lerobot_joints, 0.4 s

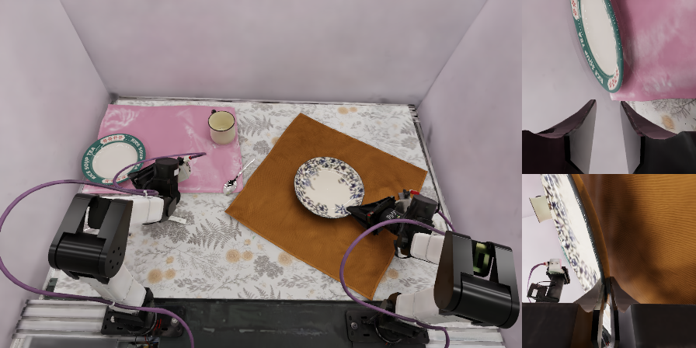R joints -16 87 20 25 -44 58, 305 -247 47, 71 51 -48, -39 -29 -87, 4. L joints -8 98 37 23 -42 62, 373 393 66, 67 59 -46, -35 -30 -89, 27. Camera -96 28 878, 52 -1 -85, 2 -100 2
{"right_j1.pos": -16.0, "right_j2.pos": 86.7, "right_j3.pos": 20.4, "right_j4.pos": 24.5, "right_j5.pos": -43.6, "right_j6.pos": 58.2, "right_grip.pos": 5, "left_j1.pos": -8.2, "left_j2.pos": 97.8, "left_j3.pos": 36.9, "left_j4.pos": 22.6, "left_j5.pos": -42.0, "left_j6.pos": 62.4, "left_grip.pos": 29}

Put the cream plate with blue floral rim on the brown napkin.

{"right_j1.pos": -15.8, "right_j2.pos": 86.6, "right_j3.pos": 20.3, "right_j4.pos": 23.3, "right_j5.pos": -44.7, "right_j6.pos": 58.2, "right_grip.pos": 0, "left_j1.pos": -7.5, "left_j2.pos": 98.7, "left_j3.pos": 36.5, "left_j4.pos": 26.4, "left_j5.pos": -44.0, "left_j6.pos": 64.4, "left_grip.pos": 28}
